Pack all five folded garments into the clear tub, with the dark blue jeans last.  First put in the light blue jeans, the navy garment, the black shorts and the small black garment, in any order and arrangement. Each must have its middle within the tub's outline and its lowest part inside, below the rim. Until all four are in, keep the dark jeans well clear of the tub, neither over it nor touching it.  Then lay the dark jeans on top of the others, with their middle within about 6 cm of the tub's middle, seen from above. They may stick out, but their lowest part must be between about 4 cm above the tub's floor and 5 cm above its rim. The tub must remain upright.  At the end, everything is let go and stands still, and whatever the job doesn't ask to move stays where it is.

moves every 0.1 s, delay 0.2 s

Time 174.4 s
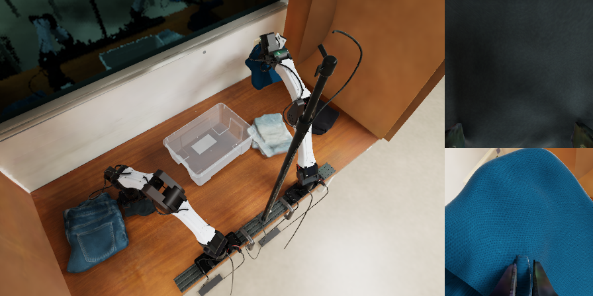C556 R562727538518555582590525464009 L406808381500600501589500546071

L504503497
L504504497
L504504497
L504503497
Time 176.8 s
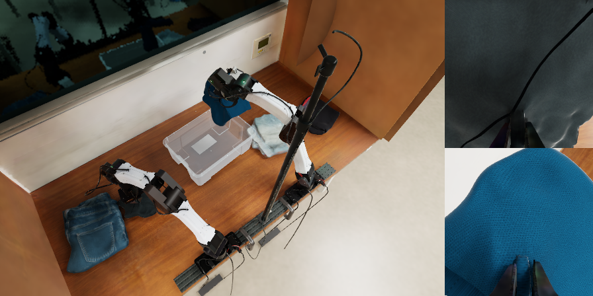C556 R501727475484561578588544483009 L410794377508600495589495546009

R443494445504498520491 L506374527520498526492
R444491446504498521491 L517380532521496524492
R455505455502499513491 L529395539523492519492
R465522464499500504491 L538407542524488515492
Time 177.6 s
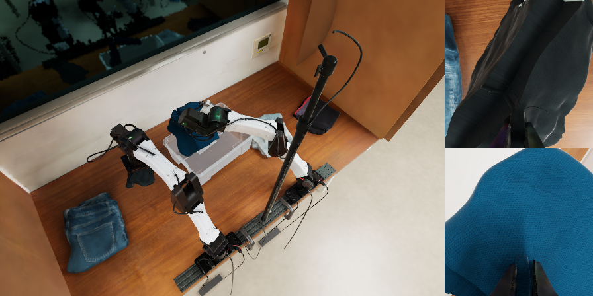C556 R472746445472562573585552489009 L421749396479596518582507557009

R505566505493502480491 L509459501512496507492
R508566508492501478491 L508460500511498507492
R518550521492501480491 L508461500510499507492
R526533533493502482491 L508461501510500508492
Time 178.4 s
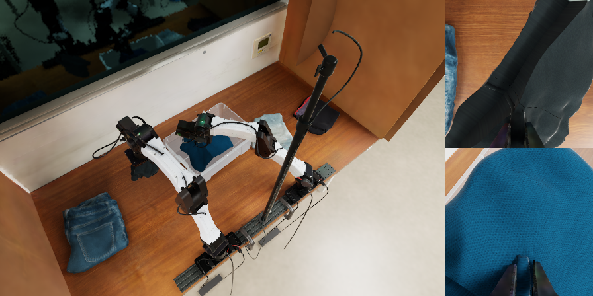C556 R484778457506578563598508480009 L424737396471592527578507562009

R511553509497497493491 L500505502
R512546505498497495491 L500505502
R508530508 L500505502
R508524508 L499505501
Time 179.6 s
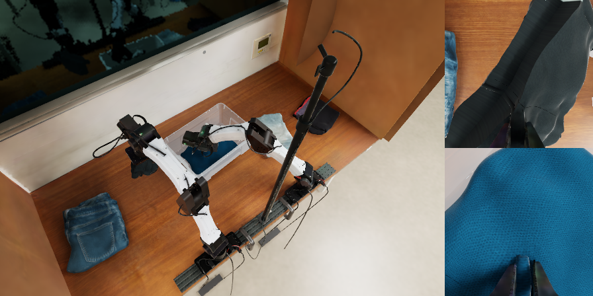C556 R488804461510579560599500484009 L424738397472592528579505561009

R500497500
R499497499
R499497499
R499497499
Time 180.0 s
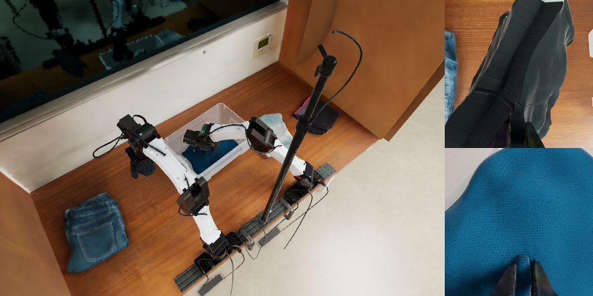C556 R489804462510579560599500483009 L424738397472592528579505561009

R499498499
R499498499
R499498499
hold
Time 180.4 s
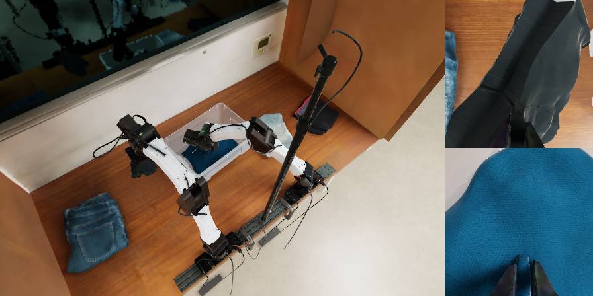C556 R489804462510579560599500483009 L424738397472592528579505561009

hold
hold
hold
hold
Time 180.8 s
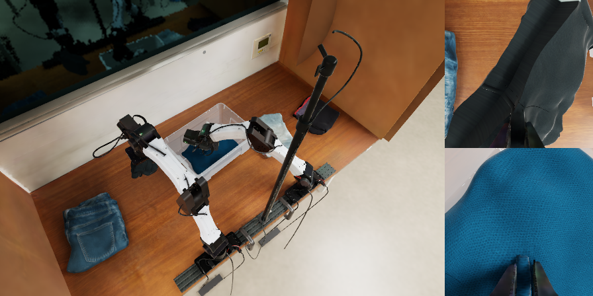C556 R488803462510579560599500483009 L424738397472592528579505561009

hold
hold
hold
hold
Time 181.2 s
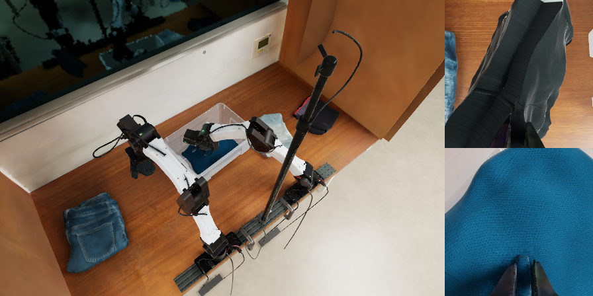C556 R488803462510579560599500483009 L424738397472592528579505561009

hold
hold
hold
hold
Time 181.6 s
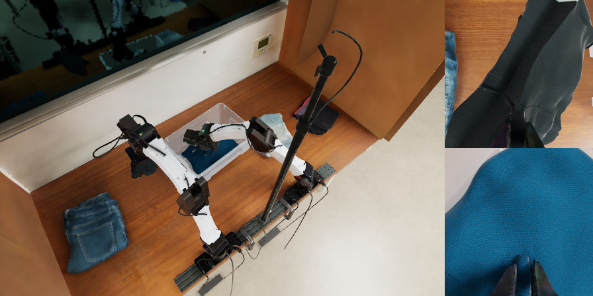C556 R488803462510579560599500483009 L424738397472592528579505561009

hold
hold
hold
hold
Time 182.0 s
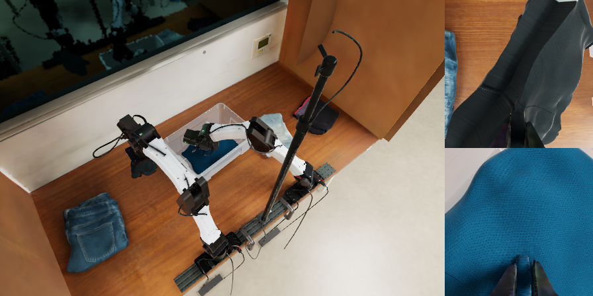C556 R488803462510579560599500483009 L424738397472592528579505561009

hold
hold
hold
hold
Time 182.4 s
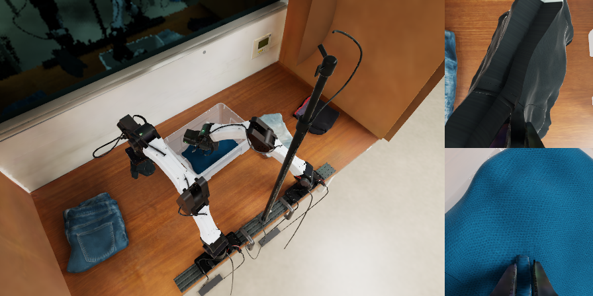C556 R488803462510579560599500483009 L424738397472592527579505561009

hold
R499496497500500500540
R499493495500500500540
R498489494500500501540
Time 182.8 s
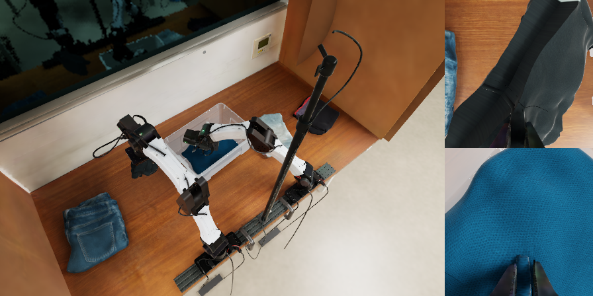C556 R489803461511580560599499483035 L424738397472592527579505561009

R495485494501501502522
R494478495498500505513
R494473496495499508500
R498458499487497513500 L511500511503496498492
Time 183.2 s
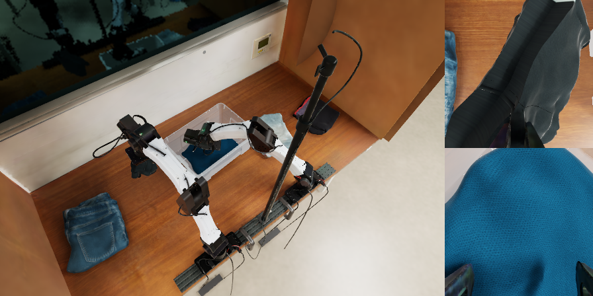C556 R490801460512580558599498483069 L424738397472592527579505561009

R502446503481495516500 L522500521505491495492
R509436507473493520500 L540499537509483489492
R513432510467491522500 L551497548513477486492
R524444510469492518500 L557497555515471483492
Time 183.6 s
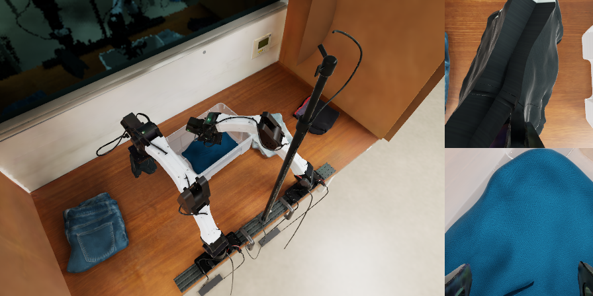C556 R493780461495591540598513483069 L432739405476592530575498566009

R534456509472493514500 L558497559516467481492
R548481509479496504500 L558496561518466479492
R556497512485498498500 L557496561520467478492
R564508514489500494500 L558495560520469477492
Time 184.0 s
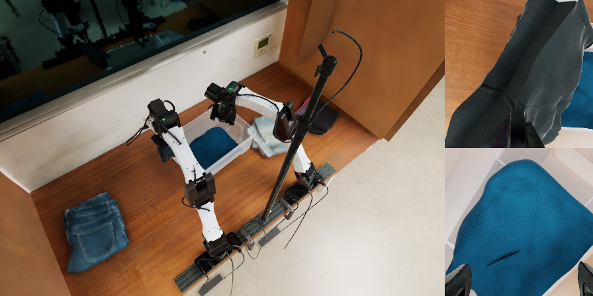C556 R508765467484598515596519478069 L453739425483590539556476579009

R572515515490501490500 L560496559519471476492
R575519517491502490500 L556511554514473476492
R575521518491503490500 L551523549510475477492
R575524517492505493500 L532546528496480482492
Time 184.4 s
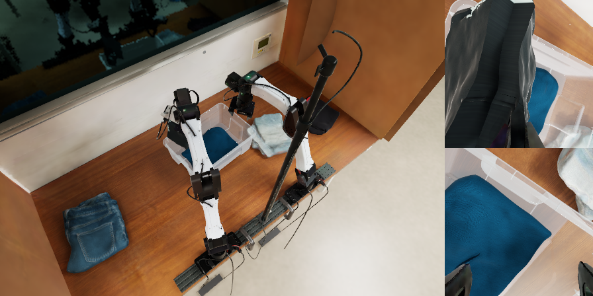C556 R530766472492599508595510472069 L470738443488584553533453582009

R573527517494508495500 L517567511483486487492
R569528515495509497500 L505578502476491491492
R563528515496509498500 L501578499475494494492
R550525511496506498500 L510564506483496496492
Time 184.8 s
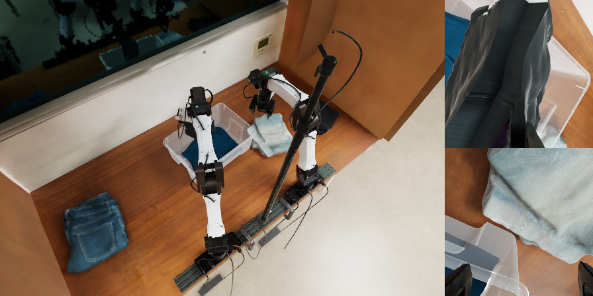C556 R555772479498600502591502459069 L479756450495591542513459590009

R538522508496504498500 L518549514490498497492
R520515504497500499500 L529537519496498498492
R509511502 L535535524499499498492
R503510500 L529540518497498498492
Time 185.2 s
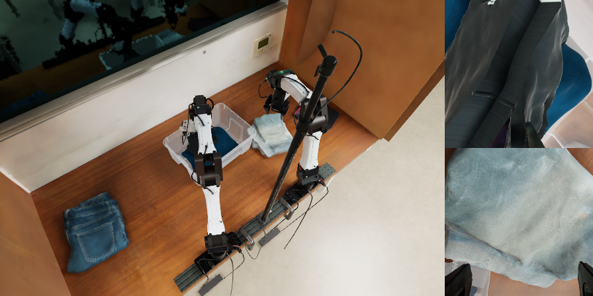C556 R569777482500600500587500451069 L483777452498597525511475596009

R502510500 L521545510493497498492
R502510499 L512543504492497499492
R502509499 L508539504492497499492
R502508499 L506522504496497500492
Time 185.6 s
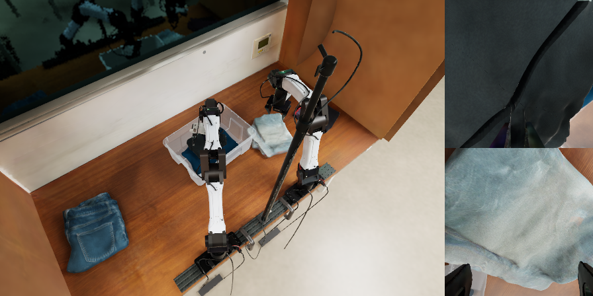C556 R570777482500600500588500453069 L491791455500598519511481598009

R501506500 L504509504
R500505500 L504501502
R500504500 L503501502
R500504500 L503501502
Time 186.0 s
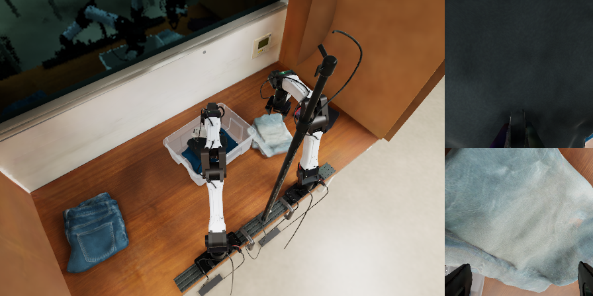C556 R570778482500600499588500453069 L492797456500599516509484598009

R500504500 L503501502
R500504500 L503501502
R500503500 L502502500
R500502500 L500503499
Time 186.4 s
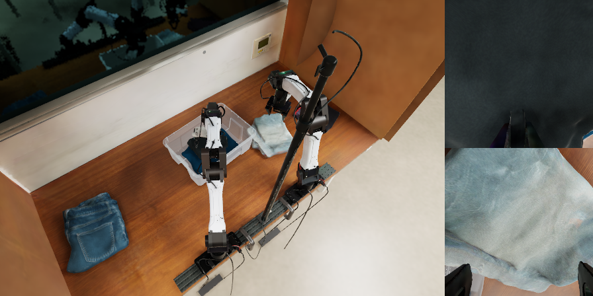C556 R570778482500600499588500453069 L493796457500598517509483598009

L499502499
L499502499
hold
hold
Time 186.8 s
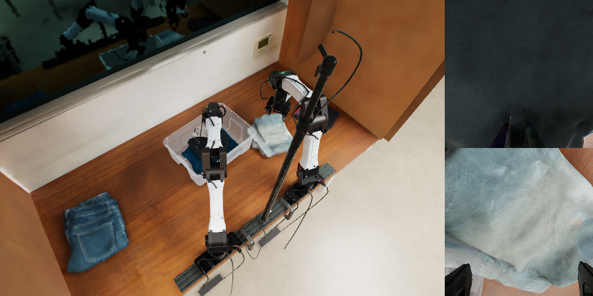C556 R570779482500600498588499453069 L493797457500599517508483598009

hold
R500512501 L500496498500501500540
R501525502 L500491497500500500540
R503541500 L500488496499500500540
R504550498 L500485497500500500523
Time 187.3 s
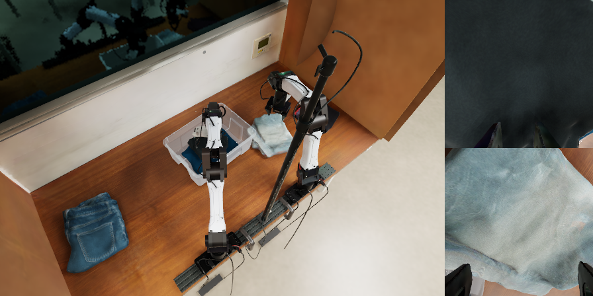C556 R570782483499600500588501453069 L493796457500599517508483598047

R504544497 L499479501504501500514
R503535496 L499477501505501500500
R502524498 L498458500509501500500
R501519498 L497439499514500501500
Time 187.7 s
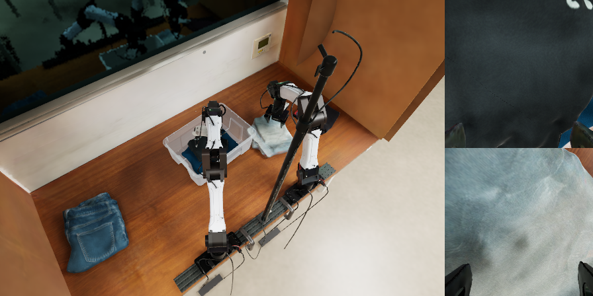C556 R571798483500600498588499453069 L493794456500599515508485598069

R501518498 L490418490517499501500
R501518498 L483406481518498501500
R501512498 L473426466508494500500
R501507498 L463453452496491499500
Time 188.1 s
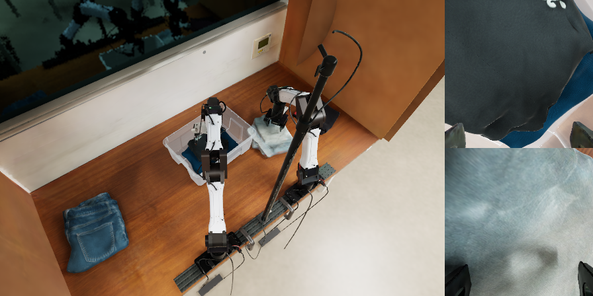C556 R571804483500600499588500453069 L493777454499597526508474596069

R501506498 L464479454490491499500
R501506498 L472488466493492499500
R501506498 L485486483499496500500
R501506497 L492485490
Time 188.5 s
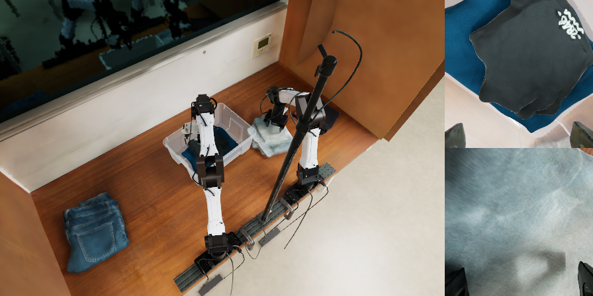C556 R571804483499600499588500453069 L482768440498599517499483599069

R501506498 L495484494503499500500
R501505497 L495484494504499500500
R501505497 L495484495504499500500
R501505498 L495484495504499500500
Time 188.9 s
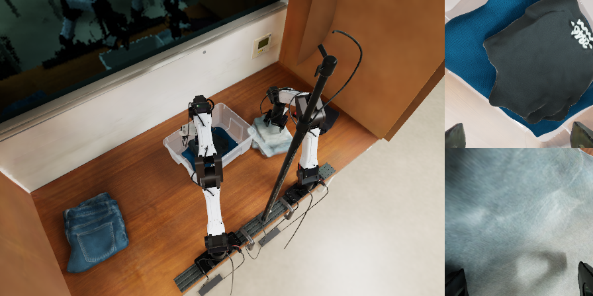C556 R571804483499600499588500453069 L482769439498599514498486599069

R501505498 L496486495503499500500
R501505497 L499492496
R501505497 L501498498
R501505497 L501503499
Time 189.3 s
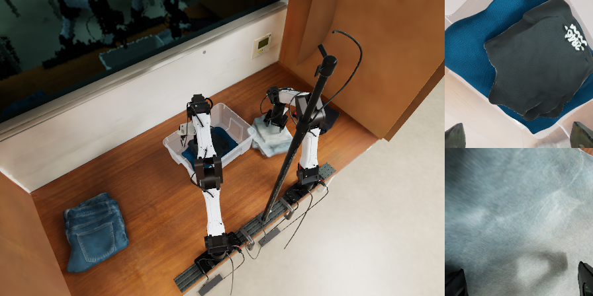C556 R571804483499600499588500453069 L480764438497598518497481598069

R501504498 L501503500
R501504498 L501503500
R501504497 L501502500
R501504498
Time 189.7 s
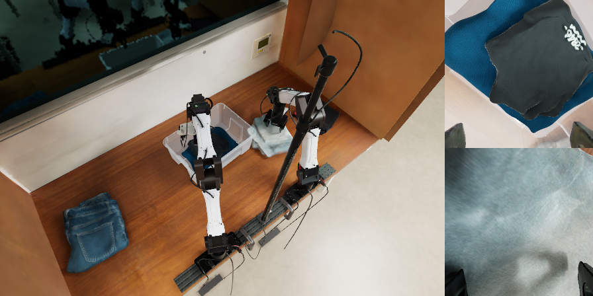C556 R571804483499600499588500453069 L480764437497598518497482598069

R501504498499499499460 L494489496503503502500
R501504498499499499460 L487477492506506504500
R501507497498499499460 L469466480509509506500
R501507496498499499469 L454458471511512508500
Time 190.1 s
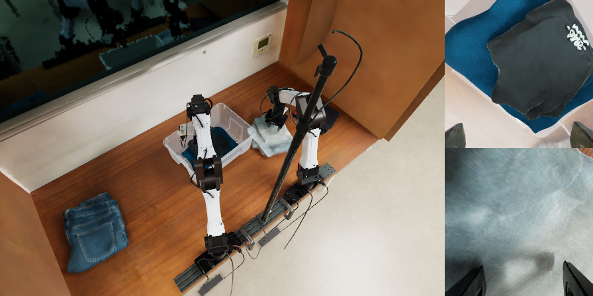C556 R571804484499600500588501453030 L479764436497598517498482598069

R501507495497499499481 L441469462506513509500
R500507495497499499491 L436485459500515509500
R500506495497499499491 L436500458495515508500
R500505495498499499491 L436507457493516507500
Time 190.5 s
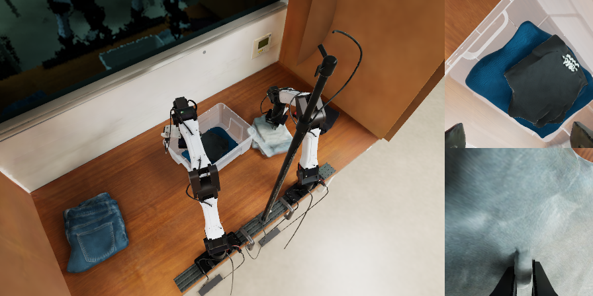C556 R571804484499600500588501453009 L457752421491596525506476597069

R503491496 L437506456493516507500
R507478496 L437502455494516507500
R510460499 L437502454494517508500
R511443504 L437503455494517507500
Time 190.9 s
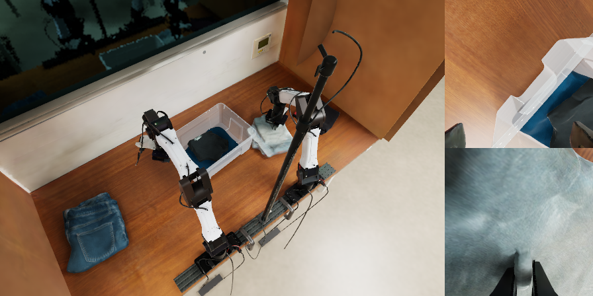C556 R572804483500600498589499454009 L436755408487597519514483598069

R507425513509500503491 L436506457493517507500
R503413517517500505491 L433510460493516507500
R500400518523500506491 L431518461493516508500
R498389518526500507491 L430522460493515509500
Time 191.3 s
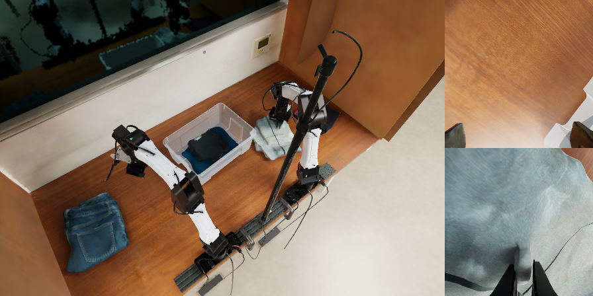C556 R576792480502600491589494454009 L415755390482597515524489597069

R497386515528500507491 L430524461494514510500
R498386512528500507491 L430526461494513511500
R499391507529500507491 L430528460493512511500
R500395505531500508491 L431530459493511511500
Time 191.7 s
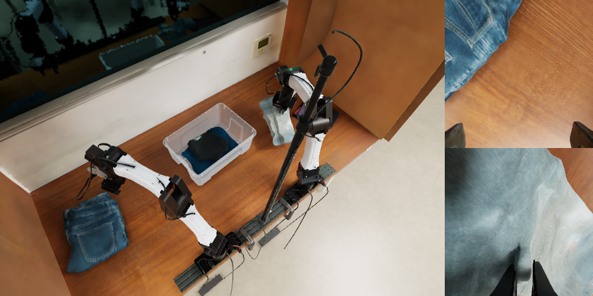C556 R575762485496599511589508455009 L390763373473595513533497594069

R501410501528500507491 L434530460493511510500
R502421497525500506491 L437528462493510509500
R502442496519501505491 L448522471494509508500
R502456494514501504491 L458518480495508507500
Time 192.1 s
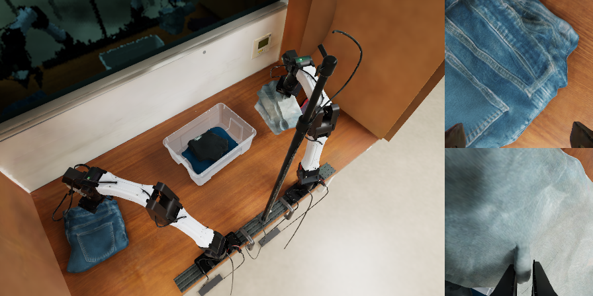C556 R575744487492595529588521457009 L372771360466593510538504592069

R503463493512501503491 L474511491497506505500
R502464494512501503491 L483506498498505504500
R502464494511501503491 L488503501499503503500
R503464493511501503491 L489503502499502503500
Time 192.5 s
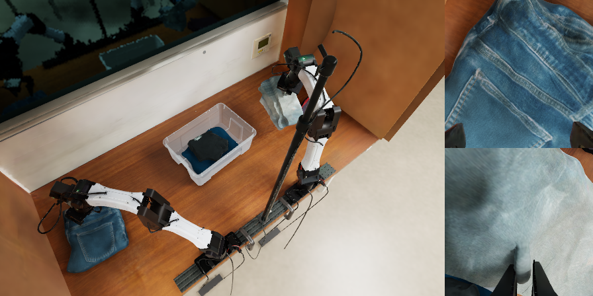C556 R575742487491594532588522458009 L364775354462592509543509590069

R502467494511501503491 L489504502
R502476494508500502491 L490504502
R501489498504500501491 L493505501
L496504501
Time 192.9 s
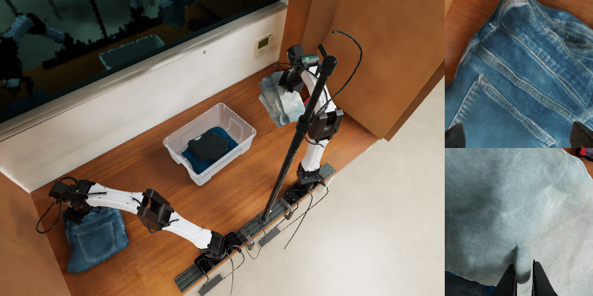C556 R575733485489591540587529461009 L363774355460591509544510589069

R500505502 L497502500
R500505502
R500505502
R500505502
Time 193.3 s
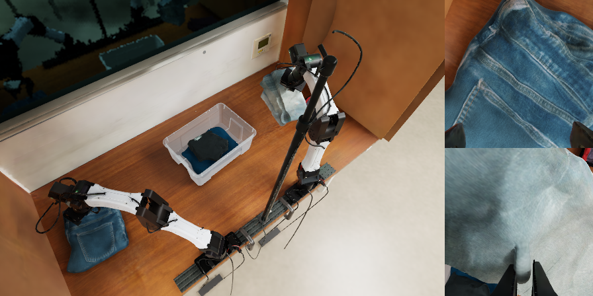C556 R575732485488590542587530461009 L362775355460591509544510589069

R500505502
R500505502
R500505502
R500504501
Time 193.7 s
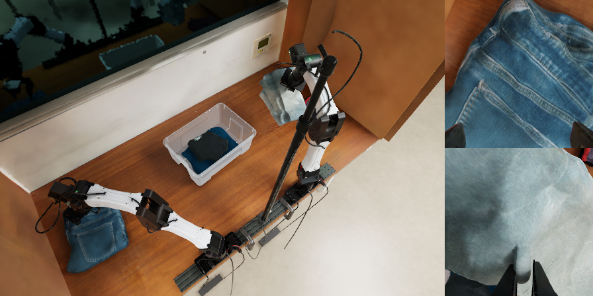C556 R575732485488590541587529461009 L362775355460591509544510589069

R500502500
R500502500
hold
hold
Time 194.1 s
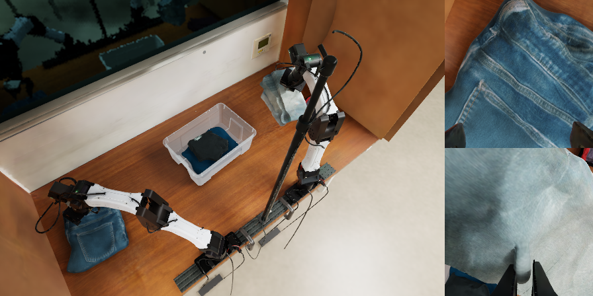C556 R575732486489590541587529460009 L362775355460591509544510589069

R499502500
hold
hold
hold
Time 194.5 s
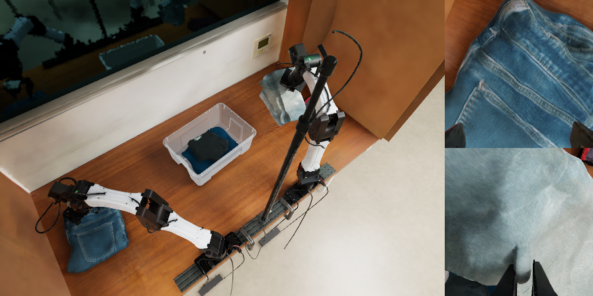C556 R575733486489591541587529460009 L362775355460591509544510589069

hold
hold
hold
hold
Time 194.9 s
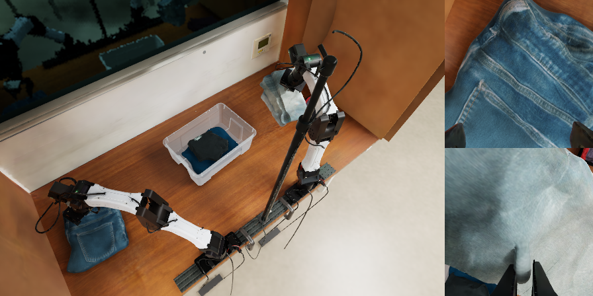C556 R575733486489591541587529460009 L362775355460591509544510589069

R489500495501493498491
R479500491502485496491
R462499483504473493491
R451496476506463491491
